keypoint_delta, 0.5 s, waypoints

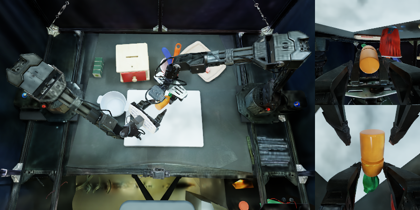R 46 797 305, -15 95 -28, -73 8 68, 37. L 13 781 267, 64 46 61, -73 10 68, 57. Camera 894, 1 94 33, 100 -1 0

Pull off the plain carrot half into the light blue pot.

R500500499472502526526496476 L504501508497501502504500497
